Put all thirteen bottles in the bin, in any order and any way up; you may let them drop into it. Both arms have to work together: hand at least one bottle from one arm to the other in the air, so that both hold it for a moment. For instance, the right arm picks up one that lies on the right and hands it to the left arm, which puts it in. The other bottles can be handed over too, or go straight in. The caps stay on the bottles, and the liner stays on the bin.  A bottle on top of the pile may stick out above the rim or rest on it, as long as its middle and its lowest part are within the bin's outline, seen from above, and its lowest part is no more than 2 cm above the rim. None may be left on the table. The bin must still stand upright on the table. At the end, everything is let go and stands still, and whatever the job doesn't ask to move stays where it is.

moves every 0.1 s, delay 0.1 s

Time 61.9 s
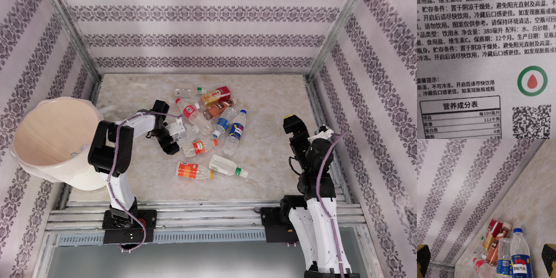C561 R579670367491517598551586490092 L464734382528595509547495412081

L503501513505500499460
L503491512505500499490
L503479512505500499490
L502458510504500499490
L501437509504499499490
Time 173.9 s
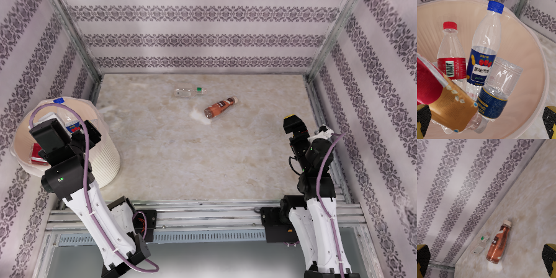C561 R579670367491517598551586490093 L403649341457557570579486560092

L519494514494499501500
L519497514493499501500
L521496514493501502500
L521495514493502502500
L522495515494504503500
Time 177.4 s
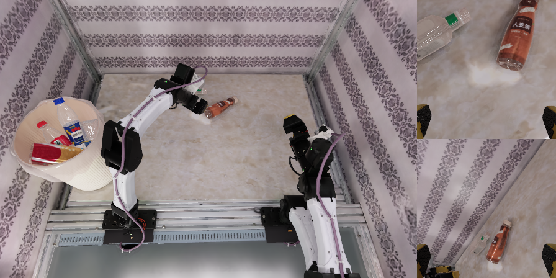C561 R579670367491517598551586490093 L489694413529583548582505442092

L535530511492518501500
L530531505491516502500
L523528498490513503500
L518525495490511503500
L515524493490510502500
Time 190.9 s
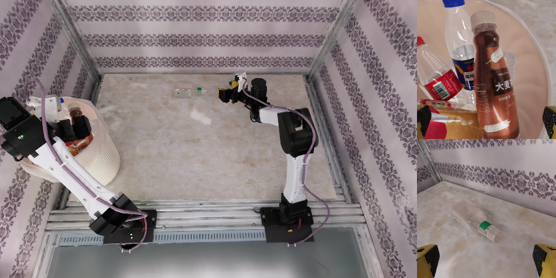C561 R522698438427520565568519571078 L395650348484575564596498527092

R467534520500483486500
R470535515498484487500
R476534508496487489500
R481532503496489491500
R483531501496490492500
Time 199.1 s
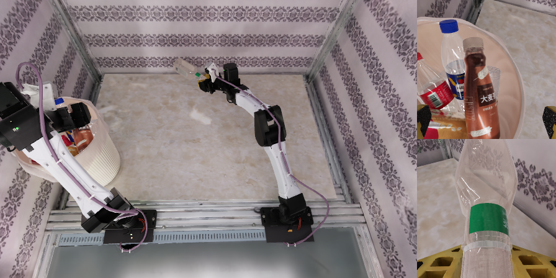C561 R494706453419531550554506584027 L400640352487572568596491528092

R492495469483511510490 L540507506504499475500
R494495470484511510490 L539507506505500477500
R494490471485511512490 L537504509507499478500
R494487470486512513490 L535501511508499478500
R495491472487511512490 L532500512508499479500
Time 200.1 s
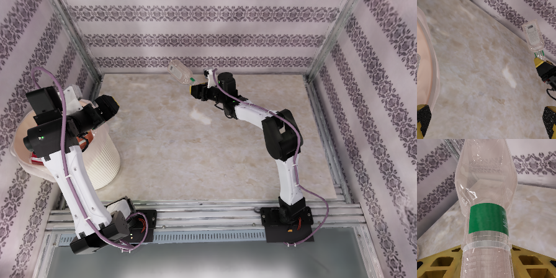C561 R488689427419525553558547567027 L422645359515563576581448527092

R497495473486509513490 L529497514509499480500
R497493472485509513490 L529496514509498480500
R497493472485509514490 L528494515510497480500
R498497475485508512490 L525496514509497482500
R496496473485508513490 L523495514509496482500
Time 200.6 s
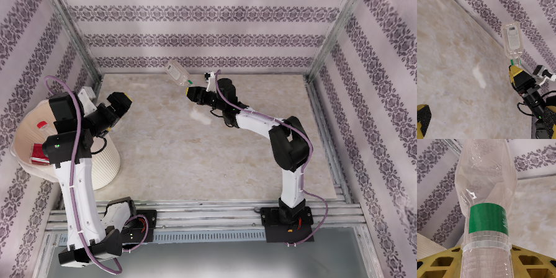C561 R484679413418518554550568553027 L436647364530550581565427521092

R496495472484508514490 L523493517510495481500
R498500476485507512490 L520494515509495483500
R497498475485506513490 L521494515510494481500
R497497474484506514490 L522493517511493480500
R498502477485506512490 L520493514510494482500
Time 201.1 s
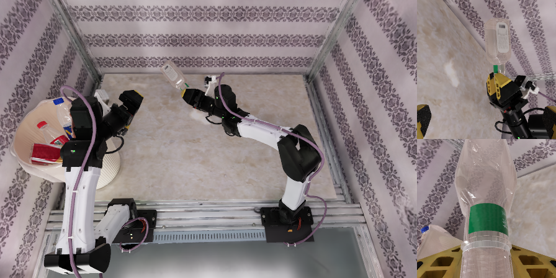C561 R481670400416511554537584540027 L447649369538537585548414517092

R496500474484505513490 L520495516511494480500
R496499473483505514490 L521496517513493477500
R497501472482505514490 L520506515513493476500
R497502474483504513490 L514506513514493476500
R499507483486504510490 L504498510513493480500
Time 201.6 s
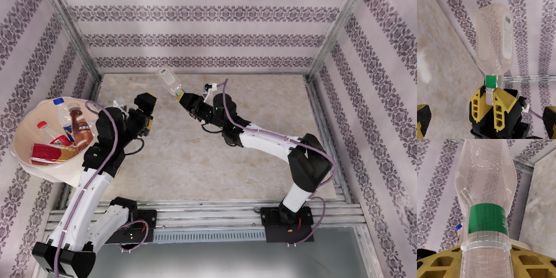C561 R478662386415505552520595525027 L458657374543523587527404513092

R500511489488504507490 L500490507514494483500
R500514492489504505490 L500487505514495485500
R500517495492504503490 L500489502511497489500
R500516495492504502490 L500494501509498490500
R501516495493504502490 L500495501508498491500
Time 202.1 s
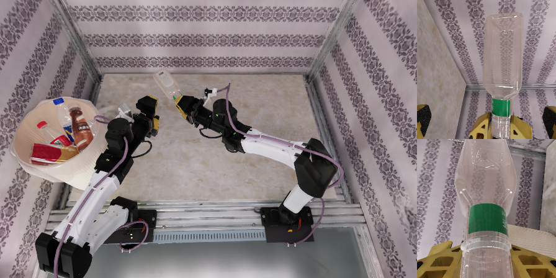C561 R477658380414500551509599514027 L460660377540509591510401505092

R501516495493504502490 L500500501507498491500
R501518497494504500490 L500500500505498493500
R501518498495504500490 L500499500505499494500
R501518498495503500490 L501501501505499495500
R500517496494503501490 L501505502504499495500
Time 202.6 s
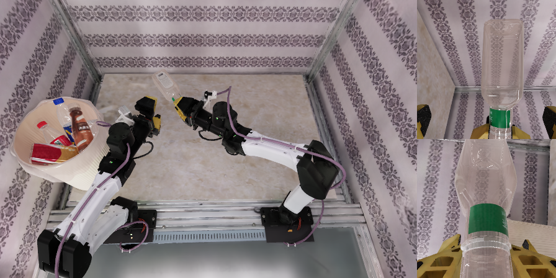C561 R476656377414499551504599509027 L460660378540501592503400500092

R500516495494503501490 L502508502503499495500
R500517497495503500490 L501505501503499496500
R501519500496503499490 L501501499503499497500
R502520503497504498490 L500499499503499498500
R502522504497504497490
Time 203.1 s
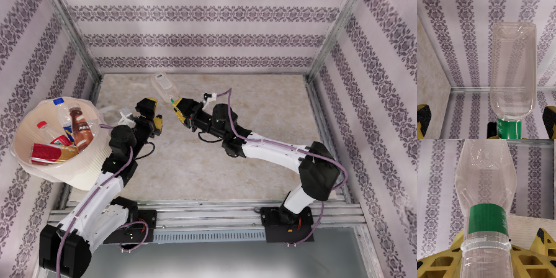C561 R475655375413497550500600506027 L460662379539498592499400498092

R502522504498504497490 L500502499
R502521504498504497490 L500503499
R501519503498503497490 L500503499
R500512503499502498490
R499508502
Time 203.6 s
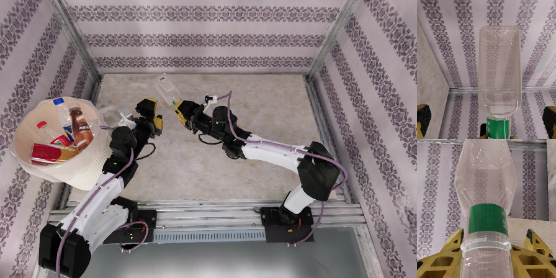C561 R476658375415499553502600504027 L460663378539497592498400497092

R498506502
R498506501
R498507501
R498507501
R498507501
R498506501
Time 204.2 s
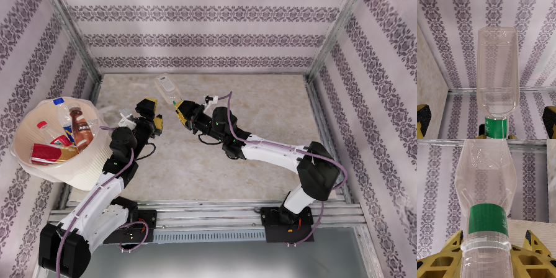C561 R477659375415499553502600504027 L460662378538496592498400496092

R499504500
hold
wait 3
L502499505500502500500
L504497510500504500500
L507494520500507500500
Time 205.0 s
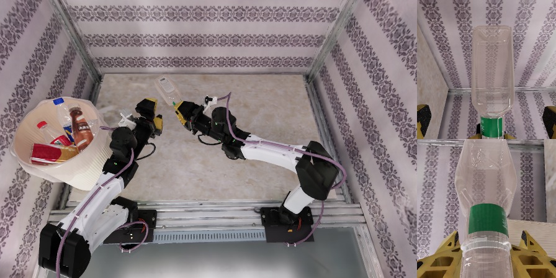C561 R476660376415500553502600504027 L460663379538496592498400497092

L511488526501510500500
L517478532504514500500
L524471534506517499500
L526472531507515499500
L525476527507511499500
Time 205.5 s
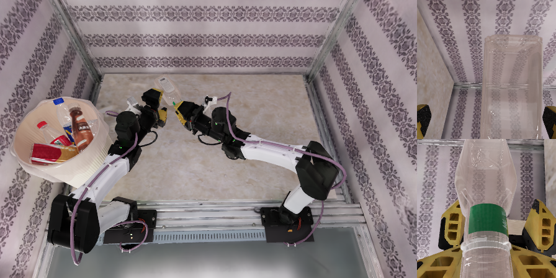C561 R476660376415500553503600504027 L463665390546502589499400503092

L519478519506507498500
L514480516506504498500
L511482509505504499460
L508483505505503499460
L505485503504503499460
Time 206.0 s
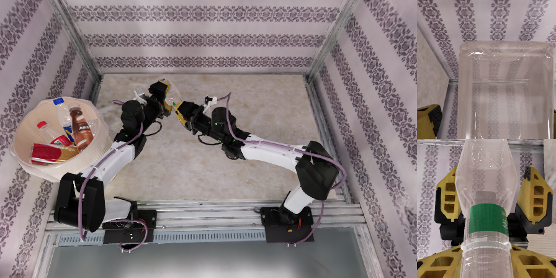C561 R476661375415501553503600504027 L469662398551499586498400499064

R500496500 L505492503502503500471
R500496500 L505492503502503500474
R500496500 L505492503502503500474
R500496500 L504492502502502500475
R499496499 L503492501
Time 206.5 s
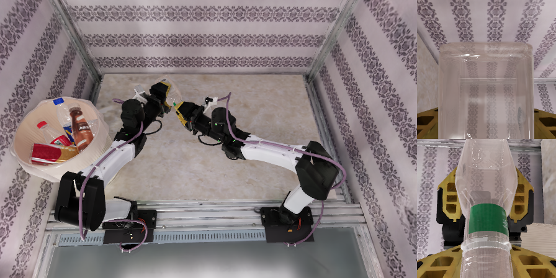C561 R477661376416501554504600504027 L469661399552498585498400499051

R498497498 L502493500
R498498498 L502494500
R498499498 L501496500
R498499498499498500540 L501497499
R498500498499498500540 L501497499
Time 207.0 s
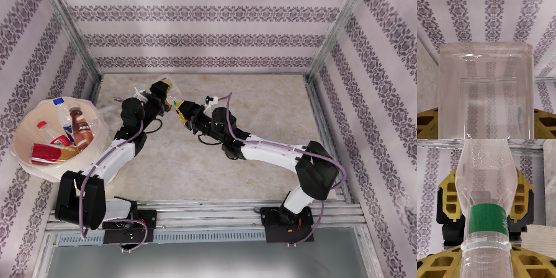C561 R477660376416500555503600505032 L470660399553497585499400497051

R498500498499499500540
R500500501499501500529 L499502500
R501500502499501500522 L498503500
R502500503499502500509 L498503500
R502500503 L498503500
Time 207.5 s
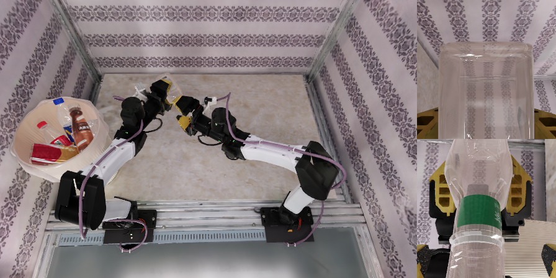C561 R476660375415500552503600505092 L471659399554496584498400496051

R501500503 L499503500
R501499503 L499503500
R513498495 L485498503498498503490
R524499488 L471493505496497507490
R533499482 L462489506494497509490
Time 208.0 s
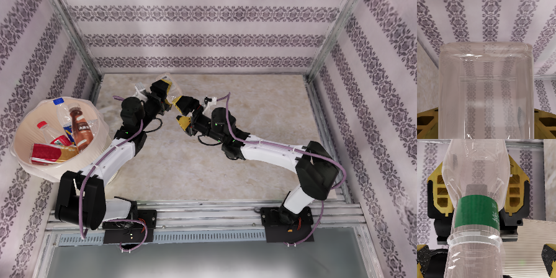C561 R476660374415501552503600504092 L469659399553497584498400497051

R537500480500502500500 L459481499493496514490
R535501482500503500500 L464480489490497517490
R530505487499503499500 L472487485488498517490
R532510490499504498500 L471494482486498519490
R535511491499505498500 L468502481483497520490
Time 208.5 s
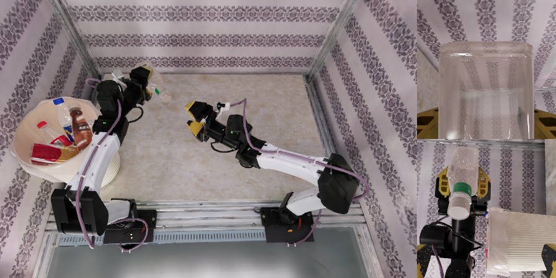C561 R487657367415498553501600505092 L454646400546506589512401500051

R535511493499506498500 L470507481483497518490
R530509495499505498500 L467508478483497518490
R526509497499505498500 L465510475482497519490
R522512499498504497500 L467511476483497517490
R521513499498504497500 L466513475483497518490
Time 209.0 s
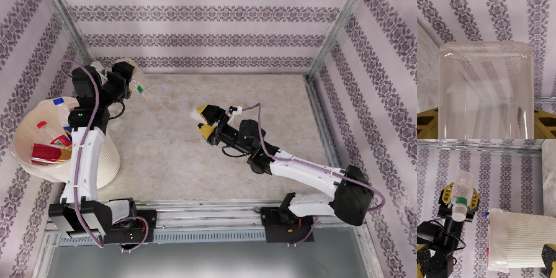C561 R496656364417498555501600505092 L441640396537524590529405513051

R519513499499504498500 L465521476481497518490
R517513498499503498500 L466524479481497516490
R517513498499503498500 L465522478481497516490
R518511499499504498500 L464520476481497517490
R517511499499503498500 L466518476483497516490
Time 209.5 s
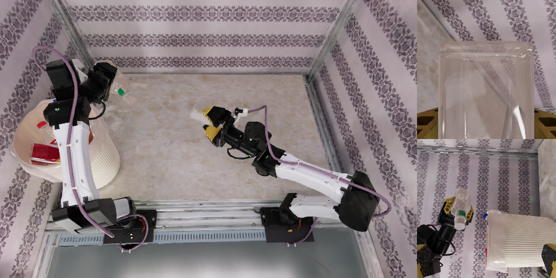C561 R501657363418498557501600505092 L425638389522542588548417528051

R517511499499503498500 L464518475483497516490
R518512499499503498500 L461519474482496517490
R516513498499503498500 L463518476482495516490
R516512497499503498500 L462517474482495516490
R516512497499502498500 L461517472482495517490
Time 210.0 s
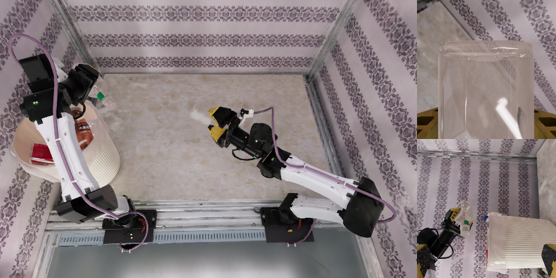C561 R505657362419498559501600505092 L410636383506554584561431540051

R516513498498502498500 L462516474483495515490
R515513498498502498500 L462516473482495516490
R513514498498502497500 L461515473481495516490
R511514497498502497500 L464514474482495515490
R510514498499502498500 L462514473482494515490
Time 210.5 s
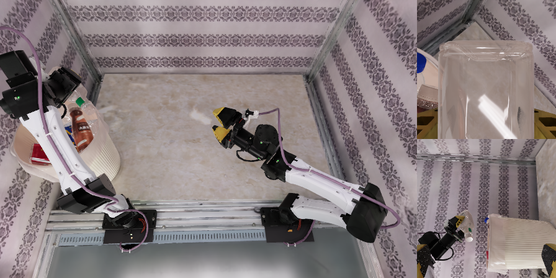C561 R509656362420498560501600505092 L394635377488563577569450552051

R508514499 L461515471482494515490
R507514500 L463514473483494514490
R506512500 L462514472482494514490
R506511500 L462514473482494514490
R506511500 L463514474483494514490
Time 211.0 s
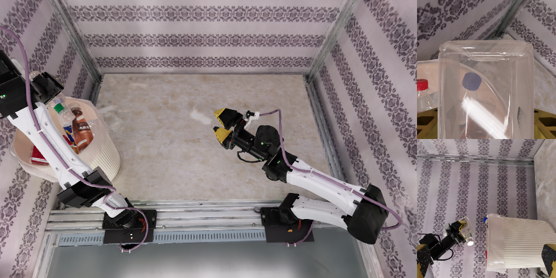C561 R509657361420499560502600504092 L379635370469567567573471562051

R505507501 L471522477484495511490
R503501501 L479527481486496509490
R502498500 L484529485489496507490
R501498500 L486519486493496508490
L488507488496497509490
